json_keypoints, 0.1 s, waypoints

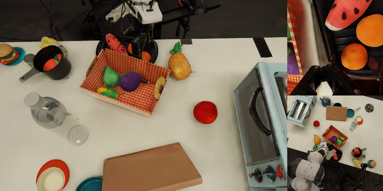R 357 -195 43, 22 -12 -97, -67 71 -24, 66. Camera 806 -366 631, -42 16 -89, 38 92 -2
{"arm": {"points": [330.5, -180.0, 159.5, 385.7, -224.8, 53.7, 328.5, -164.2, 33.1]}}

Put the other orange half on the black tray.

{"arm": {"points": [319.6, -173.6, 223.9, 373.8, -218.6, 117.6, 316.1, -157.6, 97.5]}}
